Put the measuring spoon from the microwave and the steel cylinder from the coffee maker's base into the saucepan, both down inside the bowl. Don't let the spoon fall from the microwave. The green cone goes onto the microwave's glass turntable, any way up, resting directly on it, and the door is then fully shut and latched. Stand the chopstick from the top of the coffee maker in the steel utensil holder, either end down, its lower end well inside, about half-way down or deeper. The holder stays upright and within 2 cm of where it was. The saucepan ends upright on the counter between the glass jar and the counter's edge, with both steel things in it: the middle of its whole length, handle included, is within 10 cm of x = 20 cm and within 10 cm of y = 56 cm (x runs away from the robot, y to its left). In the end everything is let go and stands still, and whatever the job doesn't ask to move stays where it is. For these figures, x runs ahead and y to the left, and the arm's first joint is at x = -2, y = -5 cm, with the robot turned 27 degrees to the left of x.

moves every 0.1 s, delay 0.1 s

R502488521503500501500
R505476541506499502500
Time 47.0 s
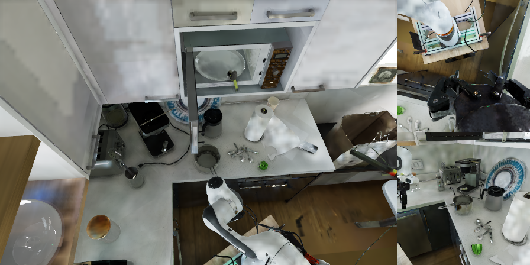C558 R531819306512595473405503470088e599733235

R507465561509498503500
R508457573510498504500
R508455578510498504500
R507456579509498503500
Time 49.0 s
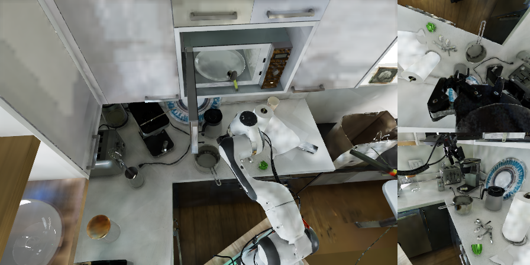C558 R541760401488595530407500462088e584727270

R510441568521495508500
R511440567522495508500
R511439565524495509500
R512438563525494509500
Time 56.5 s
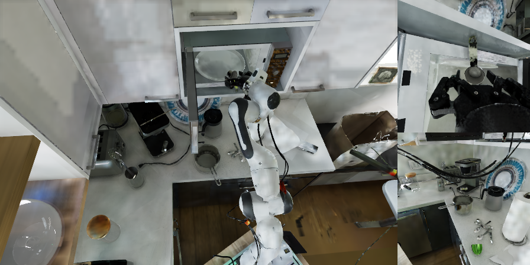C558 R545711470461539583410505456081e574743311

hold
hold
hold
hold
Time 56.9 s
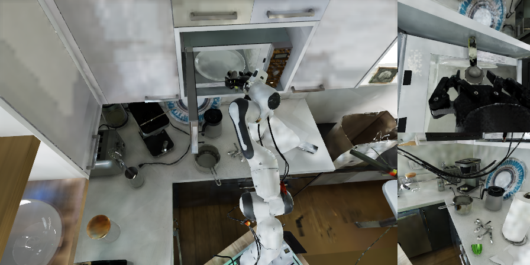C558 R545711469461539583410505456081e575743310

hold
R500499502500500500460
R500499501500500500460
R500499501500500500460
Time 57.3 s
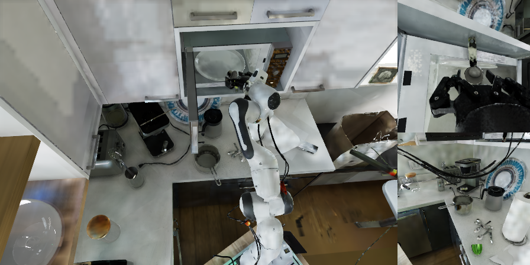C558 R545711469461539583410505456072e575743310

R500499501500500500460
R500499501500500500460
R500499501500500500460
R500499501500500500460
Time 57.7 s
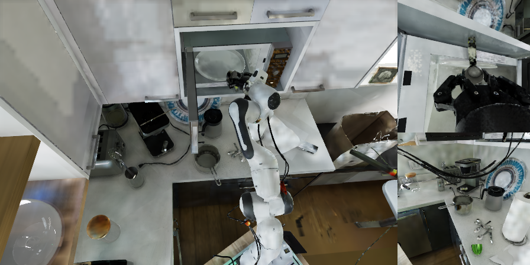C558 R545711469461539583410505456055e575743310

R500499501500500500460
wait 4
R506490490
R512481478
R519482466498500498490
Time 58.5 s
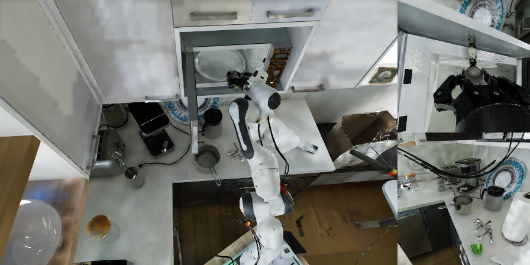C558 R546709469461539584410505456055e575741309

R524486455496499497490
R527495449495499497490
R522503457495499498490
R517516455493498497490
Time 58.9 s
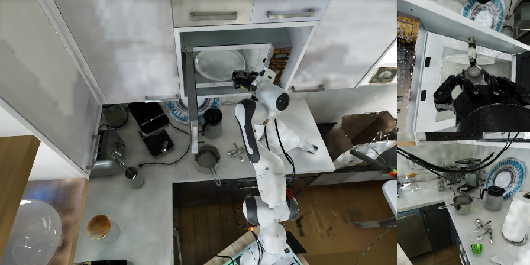C558 R553702459463540584410507457055e578737302

R512527454492498495490
R511534450491498494490
R505529458493497495490
R496535462493497496490
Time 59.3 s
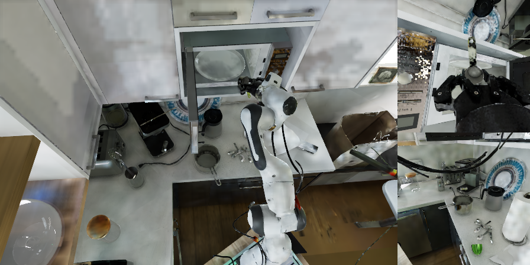C558 R558707450466548581410508457055e580732292

R489543466492497495490
R484552468491497494490
R484544474493498496490
R482544476494498496490
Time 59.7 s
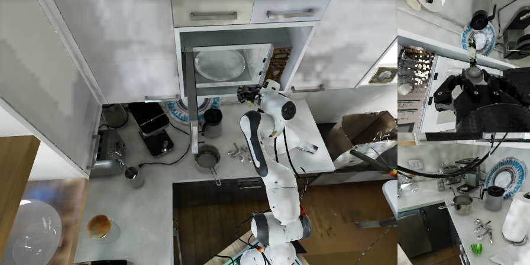C558 R557716444467555577411510455055e582730285

R481544478494499496490
R479548479494499496490
R482539482496499497490
R481539483496499497490
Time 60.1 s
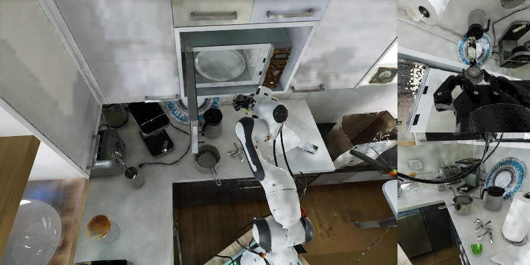C558 R552729440470563572413512453055e582729281

R481541482496500496490
R479545481495500496490
R481537483497500497490
R480538483497499497490
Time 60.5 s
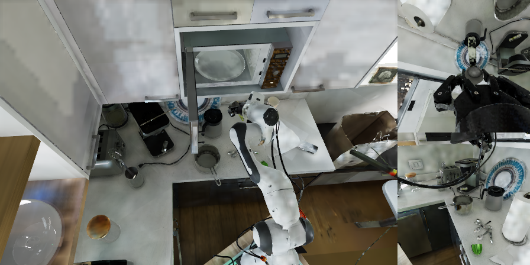C558 R548741438473568568413513452055e582728279

R481540483496499497490
R479544481495499496490
R482536483497500497490
R481537483497500497490
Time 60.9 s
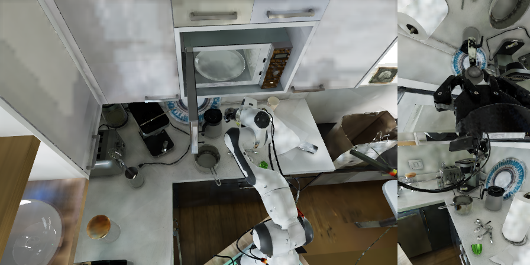C558 R543752435476573564414514451055e581728279

R480539483497500497490
R479544481496499496490
R481536483497499497490
R481537484497499497490
